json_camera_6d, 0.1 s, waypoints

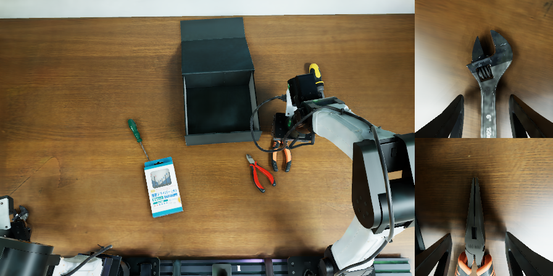R 208 -15 947, -12 15 98, 99 8 11, 52. L -470 236 859, -9 3 100, 95 -29 10, 44. Camera 903, 0 -34 -94
{"right": {"position": [0.208, -0.015, 0.947], "rotation": [0.060, -0.985, 0.163, 0.990, 0.079, 0.113], "gripper": 0.052}, "left": {"position": [-0.470, 0.236, 0.859], "rotation": [-0.287, -0.958, 0.007, 0.953, -0.285, 0.098], "gripper": 0.044}}

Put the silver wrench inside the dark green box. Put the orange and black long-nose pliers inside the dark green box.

{"right": {"position": [0.206, -0.014, 0.952], "rotation": [0.048, -0.983, 0.175, 0.992, 0.067, 0.106], "gripper": 0.044}, "left": {"position": [-0.466, 0.236, 0.865], "rotation": [-0.294, -0.955, 0.026, 0.953, -0.291, 0.077], "gripper": 0.000}}
